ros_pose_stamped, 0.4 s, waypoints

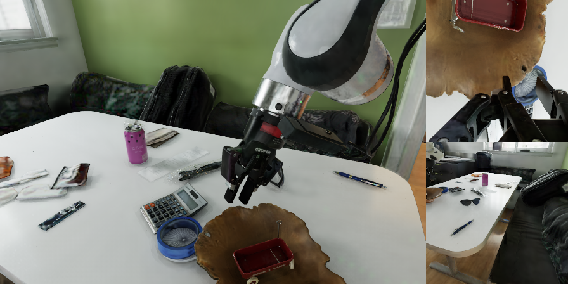R 525 288 132, 10 42 -90, 15 89 43, 36. Camera 249 570 433, 70 -57 -43, -64 -77 -2
pose: {position: {x: 0.5246, y: 0.2876, z: 0.1315}, orientation: {x: 0.086, y: 0.971, z: 0.219, w: 0.030}}
gripper: {position: 0.0357}

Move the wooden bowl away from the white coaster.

pose: {position: {x: 0.4498, y: 0.2000, z: 0.1400}, orientation: {x: 0.134, y: 0.928, z: 0.343, w: 0.061}}
gripper: {position: 0.0355}
